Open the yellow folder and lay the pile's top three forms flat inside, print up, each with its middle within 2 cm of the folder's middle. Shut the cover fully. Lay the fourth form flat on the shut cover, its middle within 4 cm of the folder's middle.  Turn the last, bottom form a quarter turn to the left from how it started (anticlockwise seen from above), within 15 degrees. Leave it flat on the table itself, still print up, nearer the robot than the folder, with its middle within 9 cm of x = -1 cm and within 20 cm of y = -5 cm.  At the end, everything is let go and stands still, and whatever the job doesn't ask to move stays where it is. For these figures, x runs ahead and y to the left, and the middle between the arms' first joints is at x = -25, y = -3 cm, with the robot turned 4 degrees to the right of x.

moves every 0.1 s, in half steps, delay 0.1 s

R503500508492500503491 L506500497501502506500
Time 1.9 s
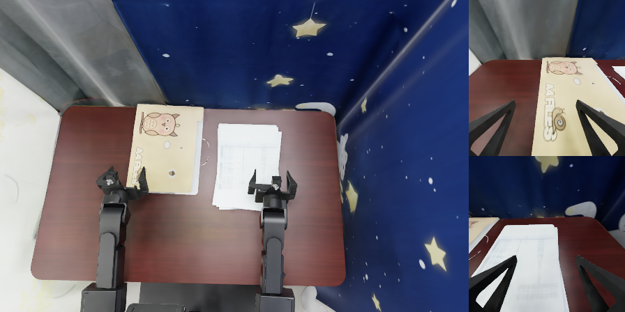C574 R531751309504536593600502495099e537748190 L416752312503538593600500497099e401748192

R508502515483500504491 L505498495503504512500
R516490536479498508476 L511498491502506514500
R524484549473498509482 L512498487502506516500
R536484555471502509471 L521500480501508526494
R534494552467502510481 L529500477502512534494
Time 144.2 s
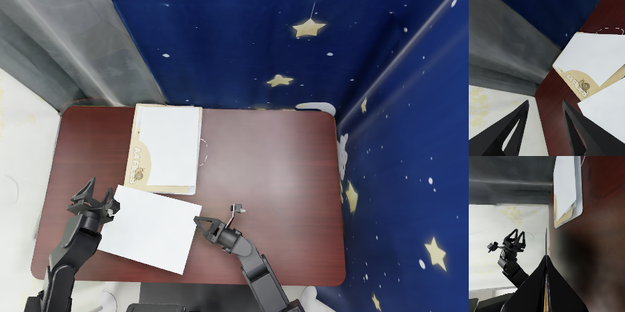C574 R470750271413511547511599497001e556741185 L409721293506537593555576466055e367732188

R486526514499466494500
R488528513499470494500
R495538509497482490500
R503544510497494490500
R505532509497498492516e499500510
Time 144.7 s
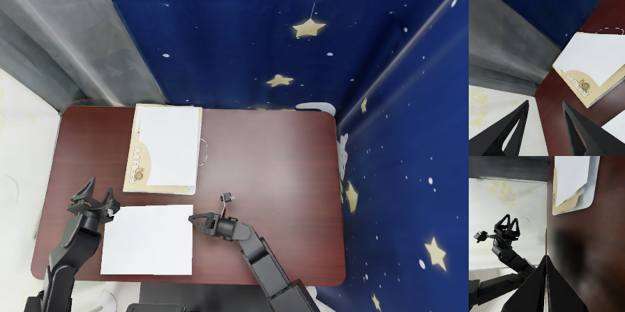C574 R466754271404513526514599501001e559741197 L409721293506537593555576466055e367732188

R505524507499498494516
R505510511500500498511
R503510508
R503510510
R503508508
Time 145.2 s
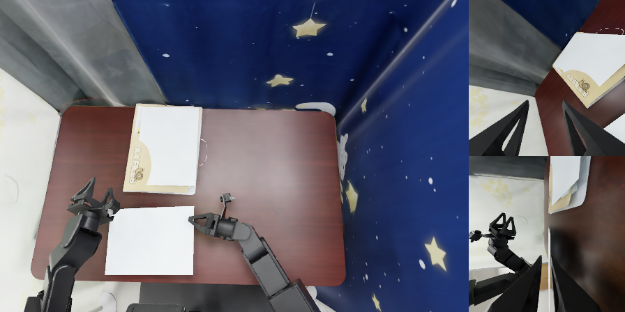C574 R466756271404516524516599500015e559741198 L409721293506537593555576466055e367732188

R503510508497500494500
R503512508495500487500
R503514504496500481500
R504514500494500479500
R500510496495498477500
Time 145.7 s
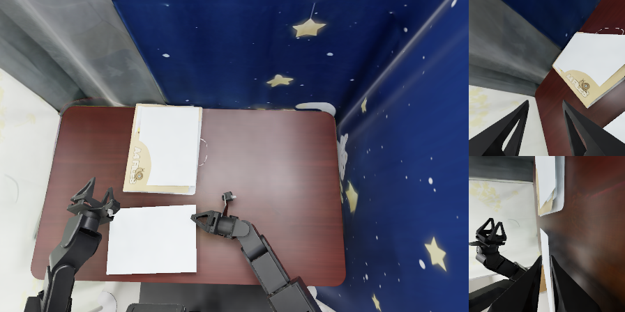C574 R467762272407527525527596493015e559741199 L409721293506537593555576466055e367732188

R502508498495498477500
R500500498496498483500
R500498498500498486500
R515494494503496492500
R529488489
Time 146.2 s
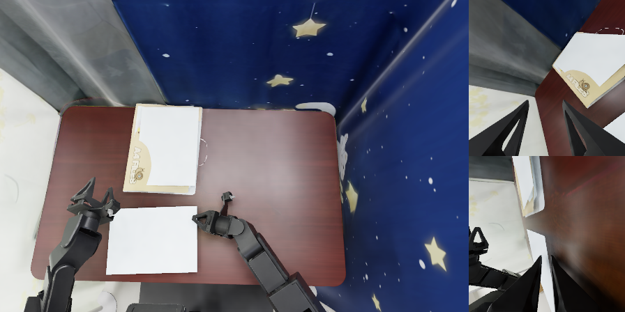C574 R468767272413544523542590487015e560740202 L409721293506537593555576466055e367732188

R543480493502502498500
R543472495500508500500
R530446504502518502500
R519432512500526502500
R505424513503522506500e479512475
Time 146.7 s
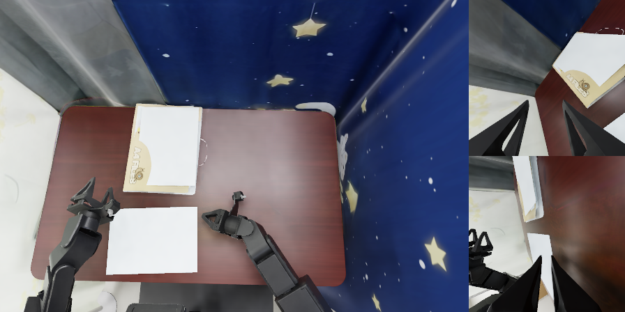C574 R477762274417547530544588483015e564738200 L409721293506537593555576466055e367732188

R497428510505516507500e472516480
R492460497501510506500
R497480494
R499496490
R499496490
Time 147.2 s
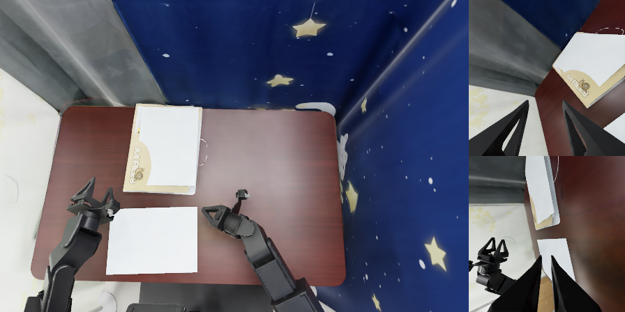C574 R477752277419544539539590480015e561740198 L409721293506537593555576466055e367732188

R499496490
R499496494
hold
hold
hold
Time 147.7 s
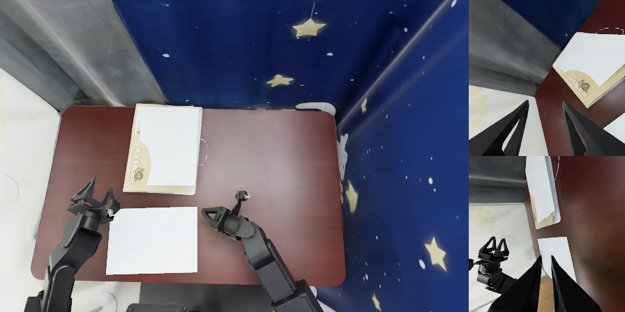C574 R477752276419544539539590480015e561740197 L409721293506537593555576466055e367732188

hold
hold
hold
hold
hold
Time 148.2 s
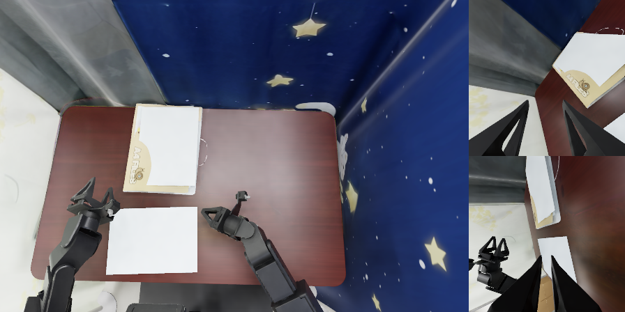C574 R477752276419544539539590480015e561740197 L409721293506537593555576466055e367732188

hold
hold
hold
hold
hold
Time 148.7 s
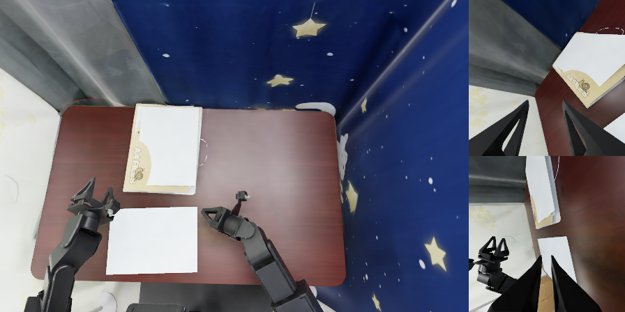C574 R477752276419544539539590480015e561740197 L409721293506537593555576466055e367732188

done
